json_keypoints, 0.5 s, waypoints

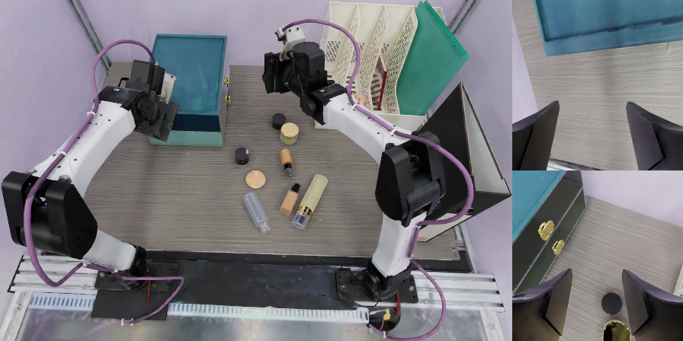R 512 -27 219, 84 43 -33, 43 -90 -5, 55. L 349 307 165, 53 25 -81, -13 -92 -37, 69. Camera -128 7 834, 48 1 -88, 4 -100 1
{"right": {"points": [410.8, -77.9, 259.1, 495.5, 7.0, 221.3, 528.3, -60.7, 217.6]}, "left": {"points": [285.1, 277.8, 262.0, 343.5, 266.2, 148.6, 354.9, 348.6, 181.3]}}

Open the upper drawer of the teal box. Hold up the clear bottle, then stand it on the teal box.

{"right": {"points": [438.9, -73.5, 228.3, 504.1, 26.2, 187.9, 554.0, -26.1, 210.2]}, "left": {"points": [252.7, 223.9, 258.3, 273.6, 203.0, 133.9, 336.6, 255.6, 167.0]}}
